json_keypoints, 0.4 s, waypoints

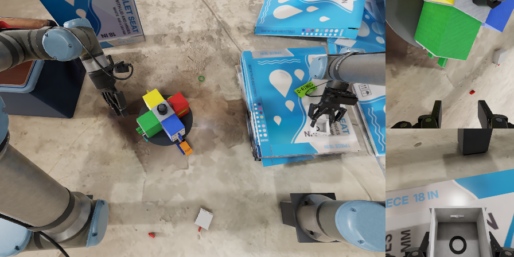R 361 -571 142, -70 9 -71, 16 99 -3, 60. L 377 270 257, -62 -28 -74, -38 -71 59, 45. Camera 75 7 945, 33 -1 -94, -1 -100 1
{"right": {"points": [444.9, -582.3, 227.3, 354.8, -610.9, 143.2, 367.6, -531.6, 140.9]}, "left": {"points": [450.9, 303.7, 345.5, 364.6, 247.1, 276.1, 389.4, 293.6, 237.9]}}

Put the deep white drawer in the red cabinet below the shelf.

{"right": {"points": [445.0, -582.2, 227.3, 358.1, -590.8, 142.6, 364.4, -551.5, 141.5]}, "left": {"points": [388.5, 196.3, 346.5, 287.0, 186.4, 275.4, 336.1, 197.5, 233.7]}}
